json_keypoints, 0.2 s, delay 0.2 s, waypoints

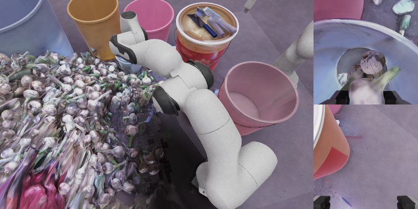R 337 -376 357, 11 -2 -99, 4 -100 3, 78. L 760 118 124, 12 1 -99, -90 43 -10, 38. Camera 189 563 900, 28 -33 -90, -77 -63 -1
{"right": {"points": [323.9, -372.8, 476.7, 335.3, -326.7, 356.1, 339.3, -424.6, 358.8]}, "left": {"points": [745.9, 116.0, 243.2, 734.1, 130.0, 121.2, 785.7, 105.2, 126.9]}}

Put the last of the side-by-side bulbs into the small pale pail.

{"left": {"points": [754.0, 119.9, 238.4, 754.9, 132.5, 117.7, 787.8, 117.0, 121.8]}}
